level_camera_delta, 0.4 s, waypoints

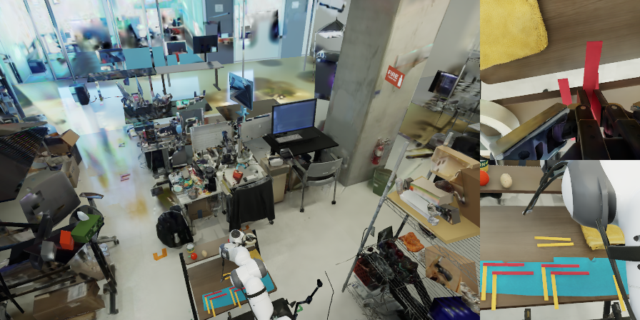R -48 1867 1387, -5 94 33, -98 1 -17, 11. Camera 2040, 0 57 82, 100 0 0

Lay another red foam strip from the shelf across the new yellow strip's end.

R597506408500562501489
